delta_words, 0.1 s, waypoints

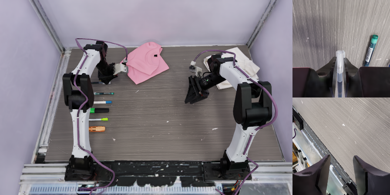R 173 851 464, -73 67 -9, 63 72 28, 41. L -241 925 630, 25 97 2, 8 0 -100, 11. Camera 966, -3 87 49, 100 3 0

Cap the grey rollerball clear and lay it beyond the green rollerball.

R right 4 down 4 away 5 tipaway 1 cw 1 tipright 1 open 1 L right 20 down 17 tipaway 1 cw 5 tipright 4 close 11
